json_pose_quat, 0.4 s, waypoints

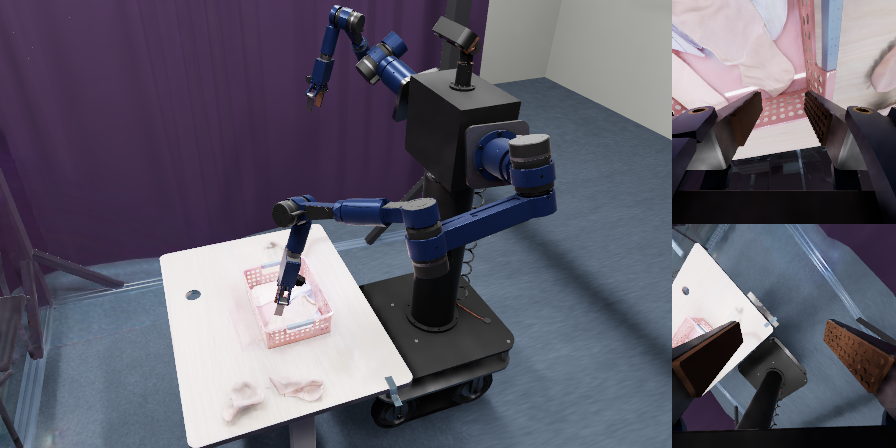R 230 -506 411, 27 -1 -96, -64 -75 -17, 75. L 546 135 114, 28 -2 -96, 24 97 4, 43. Camera 774 1242 1159, -28 -78 -56, -94 34 0
{"right": {"position": [0.230, -0.506, 0.411], "rotation": [0.041, -0.926, 0.354, -0.128], "gripper": 0.075}, "left": {"position": [0.546, 0.135, 0.114], "rotation": [0.140, 0.122, 0.983, 0.005], "gripper": 0.043}}

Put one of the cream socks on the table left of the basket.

{"left": {"position": [0.525, 0.064, 0.126], "rotation": [0.205, -0.024, 0.979, 0.004], "gripper": 0.045}}
